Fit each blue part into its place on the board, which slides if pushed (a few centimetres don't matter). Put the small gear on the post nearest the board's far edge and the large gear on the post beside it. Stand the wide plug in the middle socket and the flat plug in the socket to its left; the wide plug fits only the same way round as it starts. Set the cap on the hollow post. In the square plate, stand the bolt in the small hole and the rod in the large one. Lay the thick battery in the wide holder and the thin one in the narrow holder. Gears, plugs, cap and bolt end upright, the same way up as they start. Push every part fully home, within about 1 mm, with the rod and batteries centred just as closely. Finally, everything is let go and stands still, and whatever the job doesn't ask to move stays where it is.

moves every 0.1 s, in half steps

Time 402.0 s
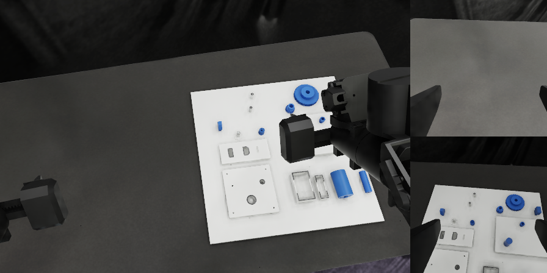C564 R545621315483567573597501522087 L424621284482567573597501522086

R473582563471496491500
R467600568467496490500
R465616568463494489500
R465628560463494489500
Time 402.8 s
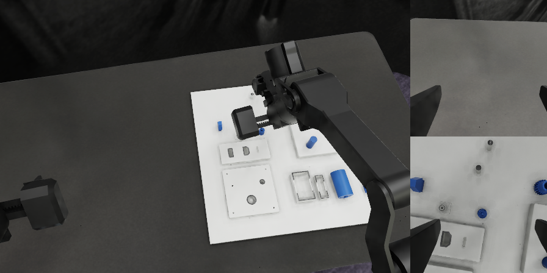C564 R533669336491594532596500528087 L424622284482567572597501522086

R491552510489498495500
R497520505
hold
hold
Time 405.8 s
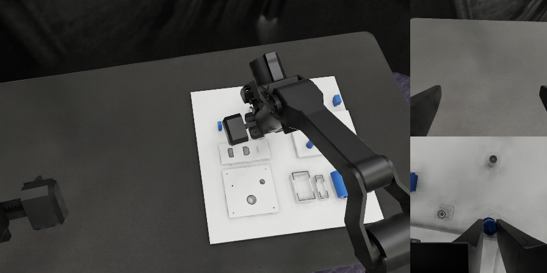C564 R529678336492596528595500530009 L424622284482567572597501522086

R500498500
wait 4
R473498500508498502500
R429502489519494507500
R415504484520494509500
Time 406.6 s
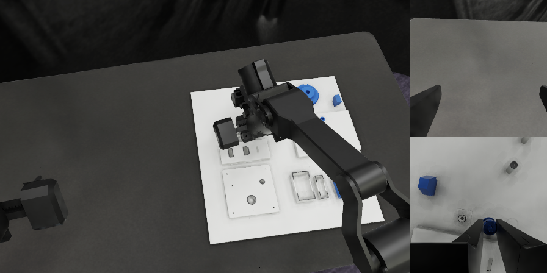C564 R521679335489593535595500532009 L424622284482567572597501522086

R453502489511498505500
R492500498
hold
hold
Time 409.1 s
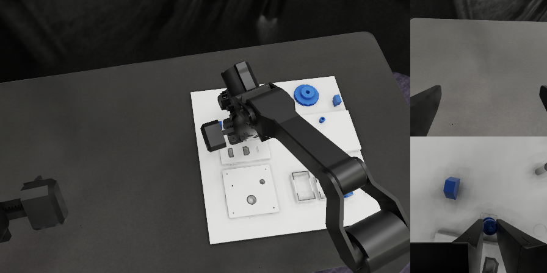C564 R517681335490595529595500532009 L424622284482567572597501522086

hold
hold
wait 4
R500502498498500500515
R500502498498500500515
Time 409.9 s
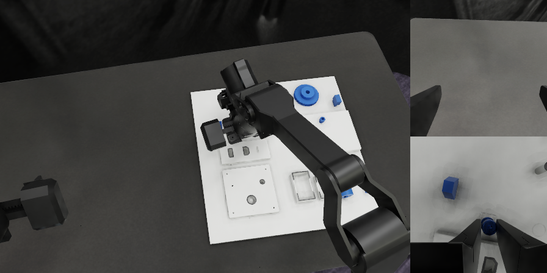C564 R517681335491596527595500532013 L424622284482567572597501522086

R500500500500500500511
R500496500
R500484502
R500470502
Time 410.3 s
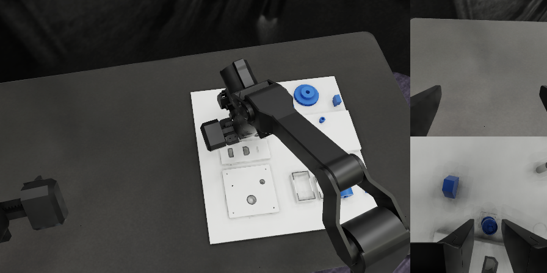C564 R517681335491596527595500532025 L424622284482567572597501522086

R500476500
R495478503
R488478505
R491482504
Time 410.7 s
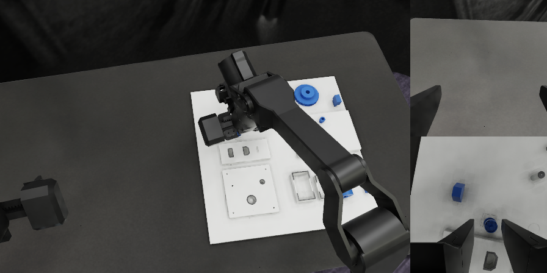C564 R516676335490596527594500533025 L424622284482567572597501522086

R496492501
hold
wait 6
R495502505500504500500
R483504512498514500500
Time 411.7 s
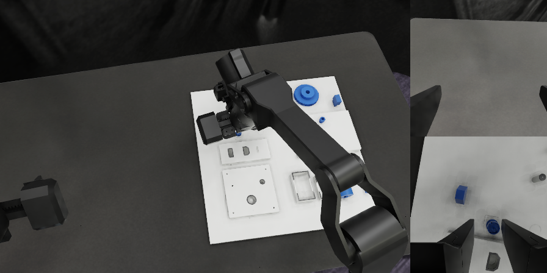C564 R515676336491596527595500532025 L424622284482567572597501522086

R466504521498524500500
R458506523498530500500
R458508519498530500500
R472506512498520500500
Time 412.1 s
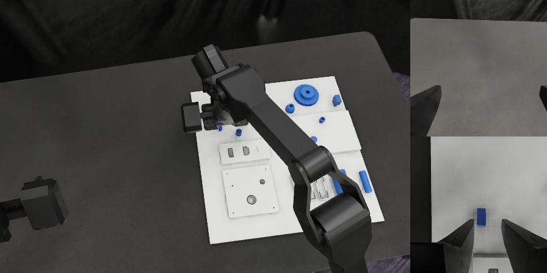C564 R507677340497596526599500512025 L424622284482567572597501522086

R486502505500508500500
hold
hold
hold
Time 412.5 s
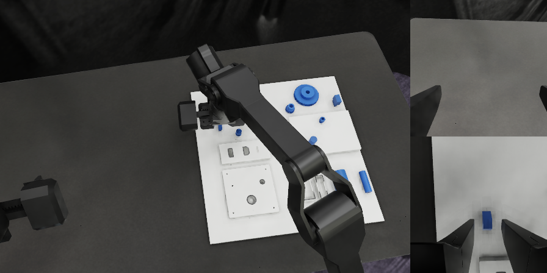C564 R506678340498596526600500510025 L424622284482567572597501522086

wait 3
R500506498
R502512499500496500500
R500514500
R498512501
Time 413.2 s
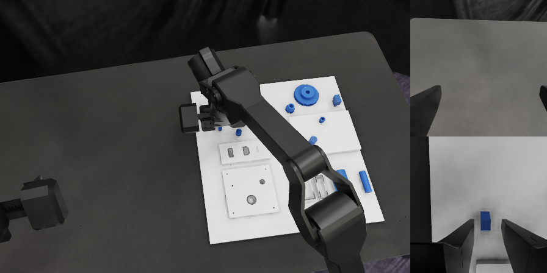C564 R507680340498596527599499512025 L424622284482567572597501522086

R498510500
R498510500
R498510500
R498508500
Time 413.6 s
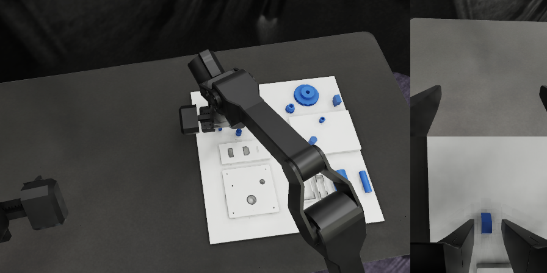C564 R507681341498596527599499512025 L424622284482567572597501522086

R500510498
R499508498
R500504500500500500475
R498500501500500500475
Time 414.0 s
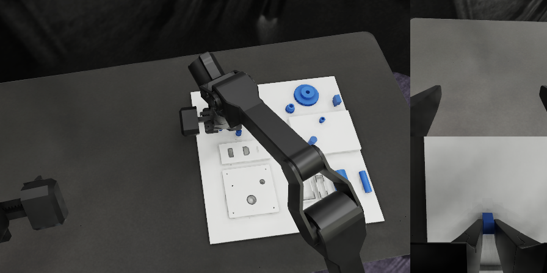C564 R507683340498596527599499512008 L424622284482567572597501522086

R498500500500500502490
R500500500500500502494
R499500498500500500494
R498500500500500500494
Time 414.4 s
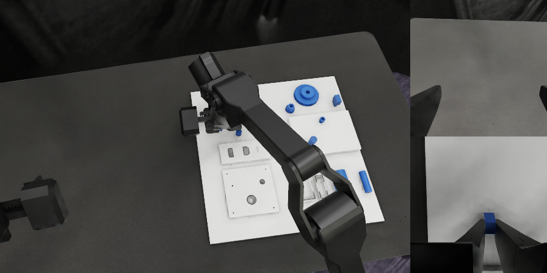C564 R507683340497596527599500512006 L424622284482567572597501522086

R500488500
R500476502
R500482502
R500492502
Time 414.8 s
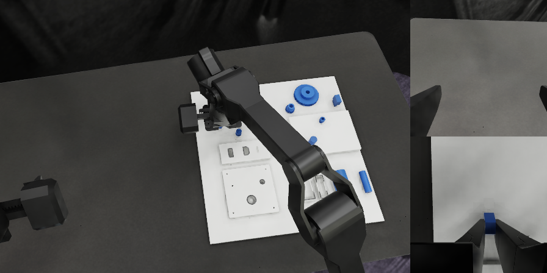C564 R507680340497596527599500512006 L424622284482567572597501522086

hold
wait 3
R504500491
R512498466494500499494
R522498435488498499494
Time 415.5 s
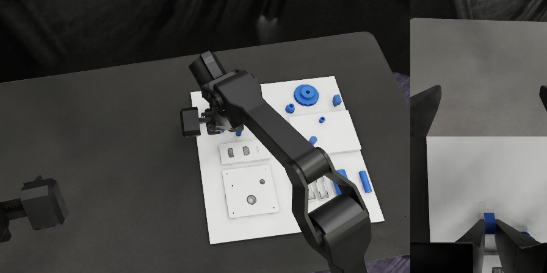C564 R508680336498597524599499512006 L424622284482567572597501522086

R526498418484498498494
R528500418486500499494
R520500443490500498494
R510500476
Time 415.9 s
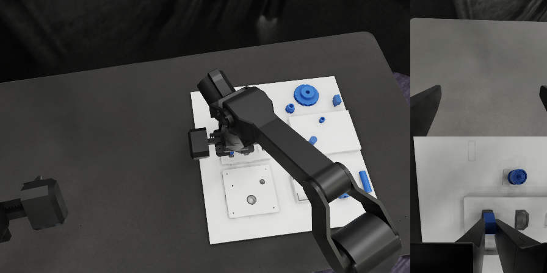C564 R512679323499599516599499512006 L424622284482567572597501522086

R501498496
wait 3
R500502500
R499506498501500502494
R499506498
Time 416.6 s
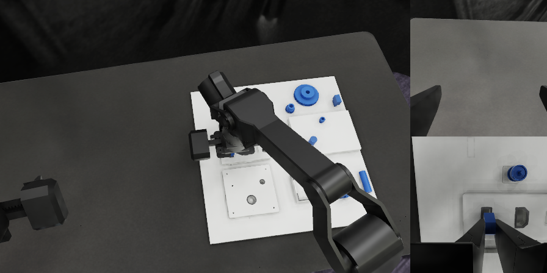C564 R513680322498599516599500513006 L424622284482567572597501522086

hold
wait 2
R500502500
R500506502499500498494
R500508502500500498494
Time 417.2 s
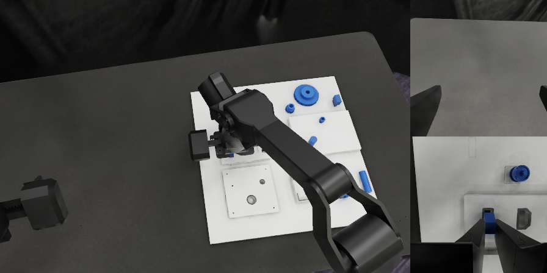C564 R512681322498599516599500513006 L424622284482567572597501522086

R499508504504500501494
R500508502510500502494
R500510500512500501494
R500508498508500500494
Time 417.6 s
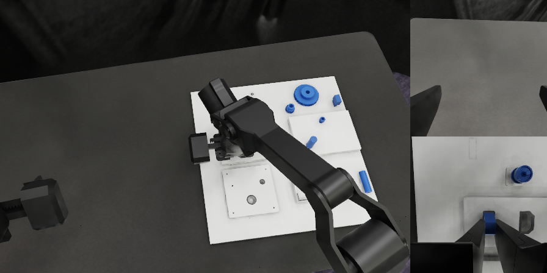C564 R512682323497598522599500513006 L424622284482567572597501522086

R502508499506502499494
R500508498508500502494
R500506498
hold
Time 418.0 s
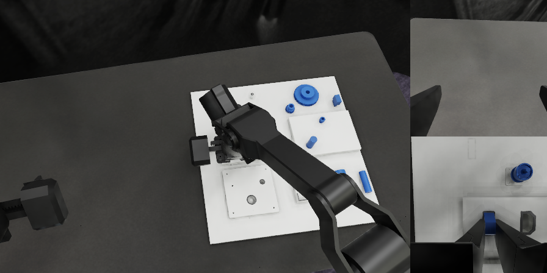C564 R512683323496597526599500512006 L424622284482567572597501522086

hold
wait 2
R500502500500500500514
R500500500500500500514
R500502500500500498513
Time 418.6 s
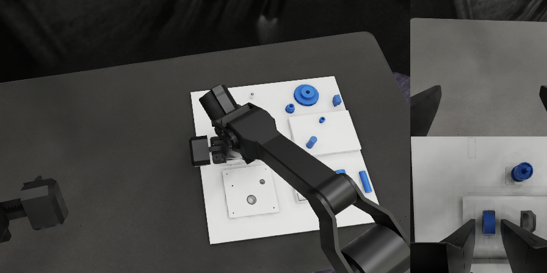C564 R512683322497597526599500512022 L424622284482567572597501522086

R500498502
R500490500
R500482500
R500476500
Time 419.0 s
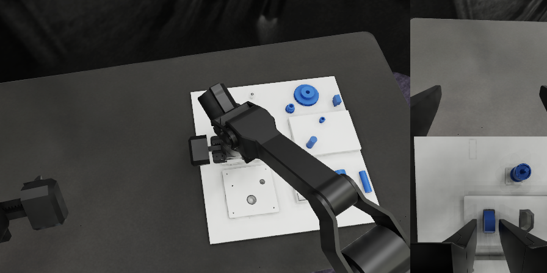C564 R512681322497597526599500513020 L424622284482567572597501522086

R500474502
R505476503500500500506
R509478504500500500506
R505488503
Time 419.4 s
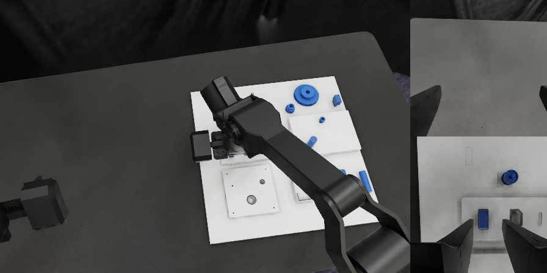C564 R514677323497597526599499512026 L424622284482567572597501522086

R501494502
hold
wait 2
R509498513
R539498542
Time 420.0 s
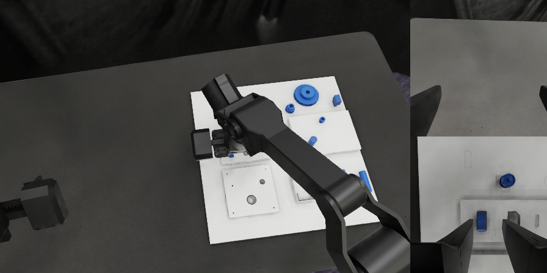C564 R515677325497597526599500513026 L424622284482567572597501522086

R584498580
R631498607
R668498616502498500500
R690500607504498501500
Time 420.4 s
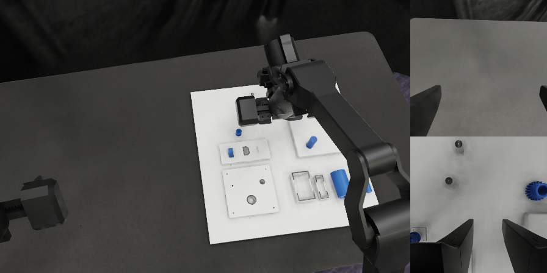C564 R542676345496596526599500513026 L424622284482567572597501522086

R701502587506498501500
R695502563506498499500
R661502540
R598504519502498499500
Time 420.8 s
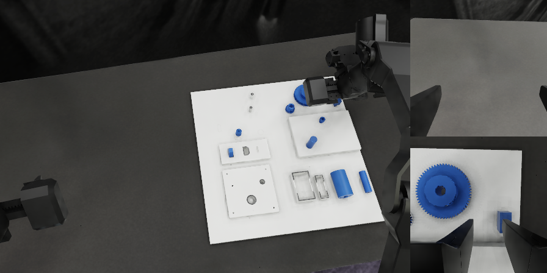C564 R576677356496595529599500514026 L424622284482567572597501522086

R537502507
R506502501
hold
hold
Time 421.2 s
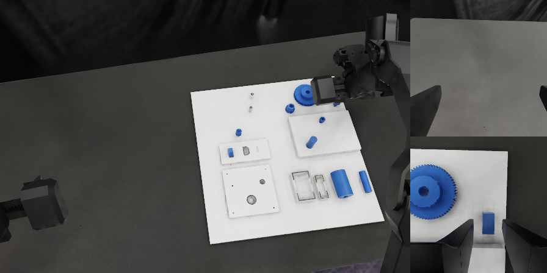C564 R580677357496595530599500515026 L424622284482567572597501522086

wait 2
R502508499
R502518500500502498500
R502522500
R498520500
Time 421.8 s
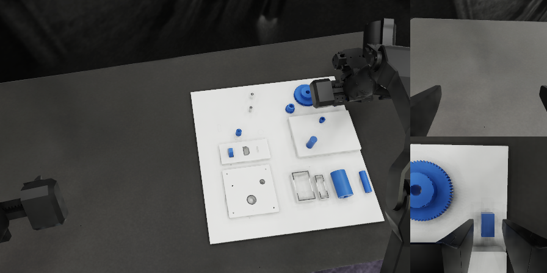C564 R580681357496595530599499514026 L424622284482567572597501522086

R500514498
R500510498
R502508500
R500504502500500500479
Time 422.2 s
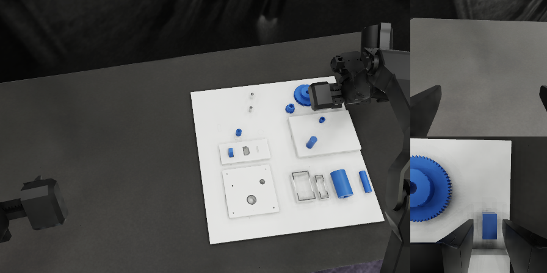C564 R580683357497595530599499514019 L424622284482567572597501522086

R500502500500502500479
R500500500500500500492
hold
hold
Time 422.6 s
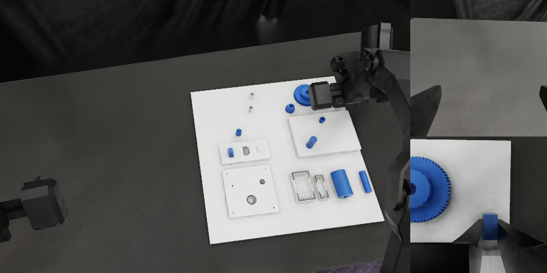C564 R580683357497595530599499513009 L424622284482567572597501522086

hold
R500492500
R500484500
R495476497
R489474493
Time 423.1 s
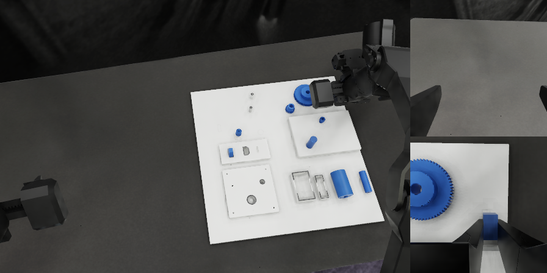C564 R580680357496595530599499513009 L424622284482567572597501522086

R487472493
R491482496
R496494499
hold
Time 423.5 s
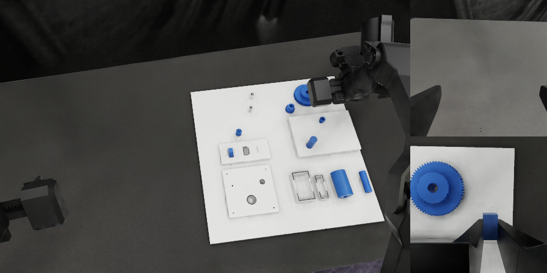C564 R578677356496595530599500514009 L424622284482567572597501522086

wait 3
R481500495
R430502483496500501492
R368504460493500503492
R323506433491502502492
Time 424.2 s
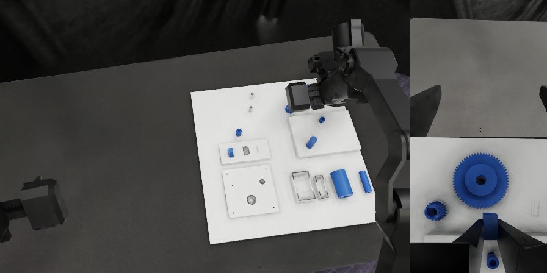C564 R561677350496596527599500513009 L424622284482567572597501522086

R308510407489502502492
R319510389492500500492
R349510384494500499492
R389510397496502499492
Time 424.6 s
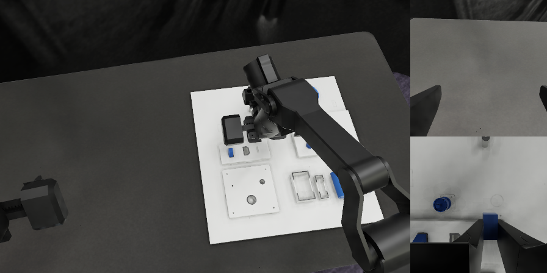C564 R527679329496598522599501513009 L424622284482567572597501522086

R438506434
R476502472
R497500495
hold
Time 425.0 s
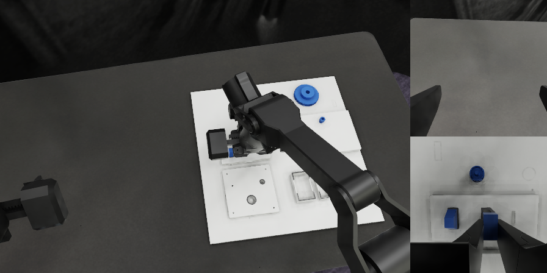C564 R522679323497598522599501512009 L424622284482567572597501522086

hold
hold
R500504500499498498492
R500508502
R500510502
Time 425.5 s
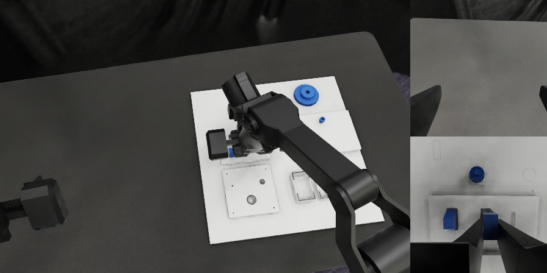C564 R522680324498598521599500513009 L424622284482567572597501522086

R500508500
R500508502
R500506502504500501492
R500508502508500502492
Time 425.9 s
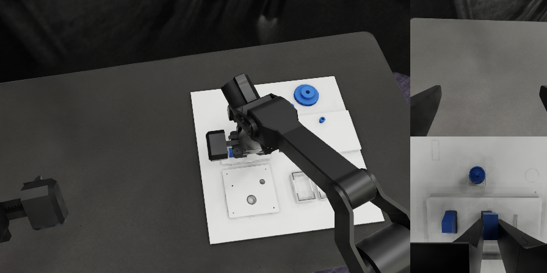C564 R522681324497597523599500513009 L424622284482567572597501522086

R500510500510500500492
R500506500508500500492
R500506500506500501492
R500506498506500501492
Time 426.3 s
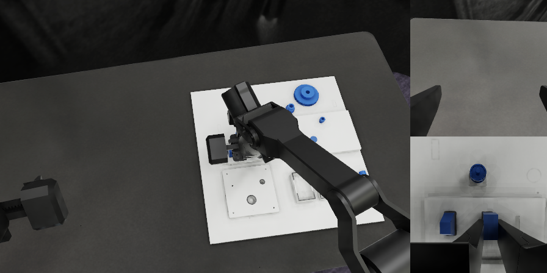C564 R522683324497596527599499513009 L424622284482567572597501522086

R500506498
hold
hold
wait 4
R500500500500500500514
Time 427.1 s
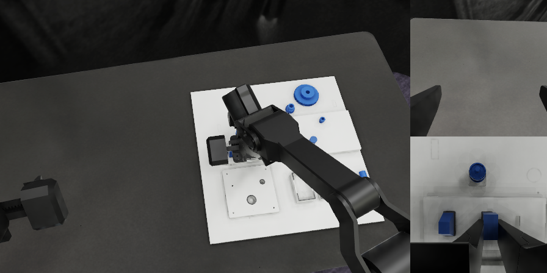C564 R522683324497596529599499513009 L424622284482567572597501522086

R500500500500500500514
R500500500500500500513
R500498500
R500488500
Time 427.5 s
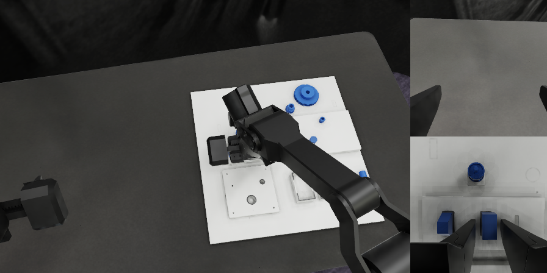C564 R522683324497596529599499513022 L424622284482567572597501522086

R500476502
R498470501500500500524
R500468502500500500524
R500480500500500500513
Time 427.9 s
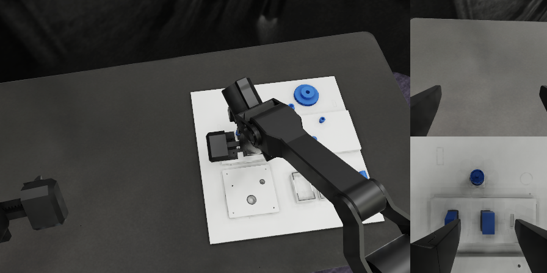C564 R522678324497596529599499513048 L424622284482567572597501522086

R500492500
hold
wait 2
R511498521504500501500
R547498571507504504500
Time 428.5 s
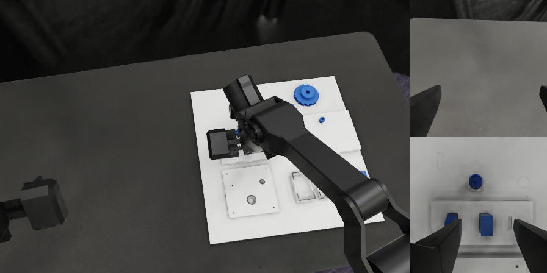C564 R523677327497595530599500512047 L424622284482567572597501522086

R596498632515508506500
R644496664519510505500
R674498659522512501500
R669498627521510499500
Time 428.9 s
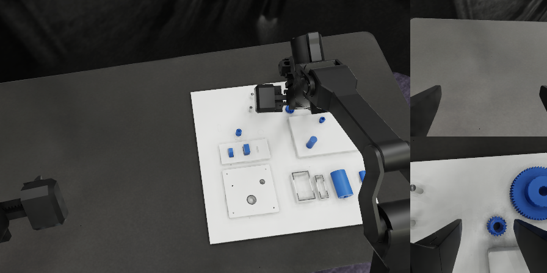C564 R553678356498591542600501504047 L424622284482567572597501522086

R617502577515506497500
R550500532507502497500
R507498506
R496498501
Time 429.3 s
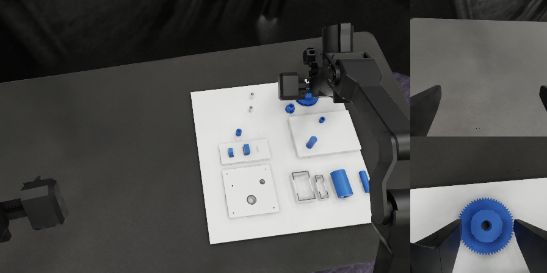C564 R563678363499589546600499503047 L424622284482567572597501522086

hold
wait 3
R500508500
R500514502
R500520500
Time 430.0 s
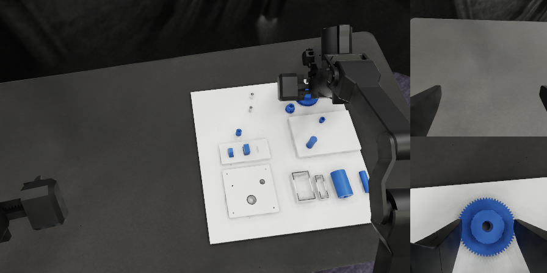C564 R563680363499588547600499503047 L424622284482567572597501522086

R500522500
R500514500
R500508500
R500506498
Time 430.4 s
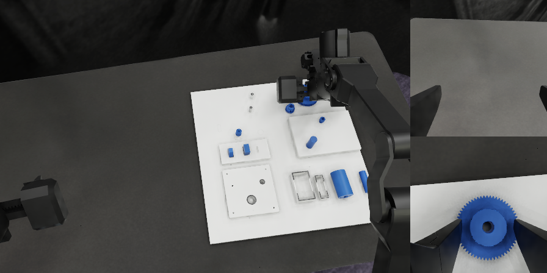C564 R563682363499589547600499503047 L424622284482567572597501522086

R500506498500500502474
R499504498500500502474
R500502500500500500488
R500504500498500500493
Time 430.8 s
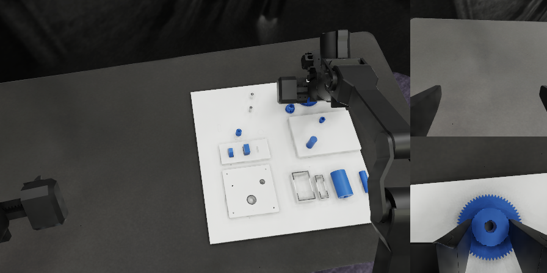C564 R563682363498588547600500503029 L424622284482567572597501522086

R498500500500500500493
R500498500500500500493
R499494498
R498484500
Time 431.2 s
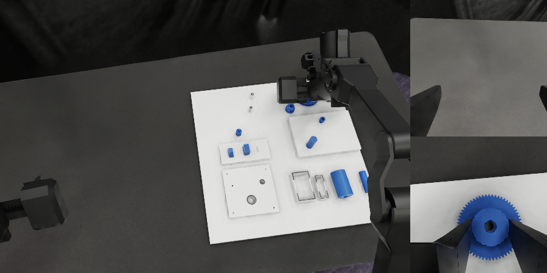C564 R563682363498589546600500503029 L424622284482567572597501522086

R494478499
R488472497
R487472495
R487474495
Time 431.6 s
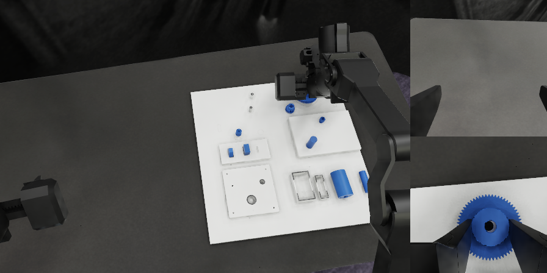C564 R560677362498589546600500503029 L424622284482567572597501522086

R492484498
R496494499
hold
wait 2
R457500492502492500490
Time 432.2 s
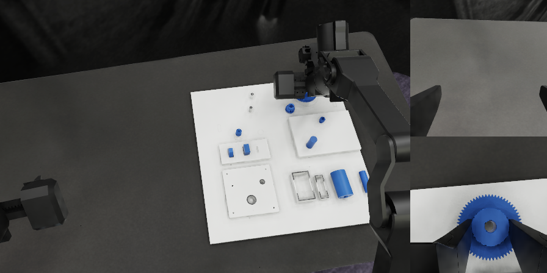C564 R559676362498589546600500503029 L424622284482567572597501522086

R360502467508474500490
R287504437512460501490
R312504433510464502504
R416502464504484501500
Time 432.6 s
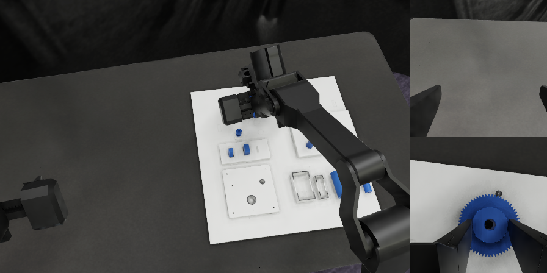C564 R525676352487586550597500526021 L424622284482567572597501522086

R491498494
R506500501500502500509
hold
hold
